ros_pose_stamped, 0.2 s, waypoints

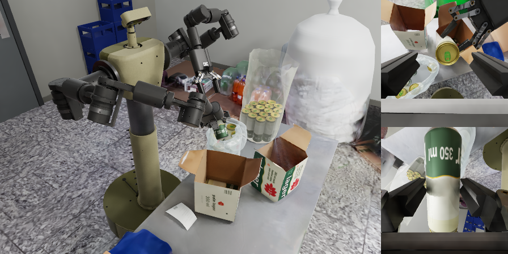R 489 -24 346, -14 69 -71, -76 -54 -38, 52. L 418 35 439, 55 -30 -78, -31 -94 15, 75. Camera 935 -886 982, -46 68 -56, 83 56 0
right_pose: {position: {x: 0.4894, y: -0.0243, z: 0.3461}, orientation: {x: -0.849, y: 0.365, z: 0.217, w: 0.314}}
right_gripper: {position: 0.0522}
left_pose: {position: {x: 0.4176, y: 0.0355, z: 0.4391}, orientation: {x: 0.935, y: -0.125, z: 0.308, w: 0.120}}
left_gripper: {position: 0.0750}

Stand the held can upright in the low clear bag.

right_pose: {position: {x: 0.4856, y: -0.0173, z: 0.3543}, orientation: {x: -0.838, y: 0.379, z: 0.226, w: 0.320}}
right_gripper: {position: 0.0411}
left_pose: {position: {x: 0.4165, y: 0.0349, z: 0.4470}, orientation: {x: 0.931, y: -0.123, z: 0.320, w: 0.127}}
left_gripper: {position: 0.0776}
